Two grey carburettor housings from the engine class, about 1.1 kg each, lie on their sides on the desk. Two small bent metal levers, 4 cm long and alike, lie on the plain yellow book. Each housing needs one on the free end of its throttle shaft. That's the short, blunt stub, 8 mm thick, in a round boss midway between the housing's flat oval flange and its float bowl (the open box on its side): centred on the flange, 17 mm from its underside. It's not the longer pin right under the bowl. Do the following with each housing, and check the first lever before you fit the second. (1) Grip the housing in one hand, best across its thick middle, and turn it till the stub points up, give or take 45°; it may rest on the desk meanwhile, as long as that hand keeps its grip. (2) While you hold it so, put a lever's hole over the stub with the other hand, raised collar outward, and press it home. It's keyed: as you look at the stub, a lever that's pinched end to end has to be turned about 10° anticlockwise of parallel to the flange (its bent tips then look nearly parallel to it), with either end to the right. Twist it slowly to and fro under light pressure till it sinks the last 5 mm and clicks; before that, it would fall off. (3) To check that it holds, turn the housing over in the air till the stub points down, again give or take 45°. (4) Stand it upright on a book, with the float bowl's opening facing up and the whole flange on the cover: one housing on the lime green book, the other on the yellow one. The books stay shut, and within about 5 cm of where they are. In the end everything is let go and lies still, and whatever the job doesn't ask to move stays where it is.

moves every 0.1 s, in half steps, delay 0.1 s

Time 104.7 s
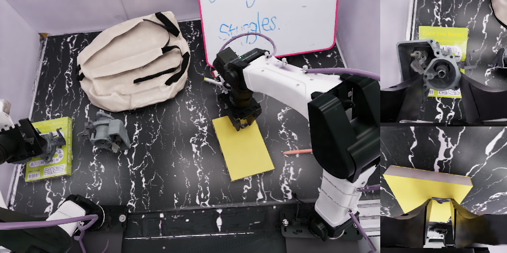C569 R529673319501600500589499545037 L375654299481574565597504524062

R498506498 L496496500
R498506498 L498496502
R498506498 L500496502
R498506498 L500496504
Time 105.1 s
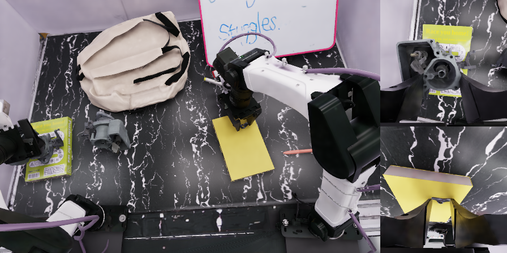C569 R529673319501600500589499545037 L375654299479574564597506525062

R498506498 L500496504
R498506498 L517518487495498488490
R498506498 L532540472488496473490
R498506498 L537546469486496471490
R498506498 L543552465487496463490
R498506498 L549558464485496457490
R498506498 L549556468485498459521
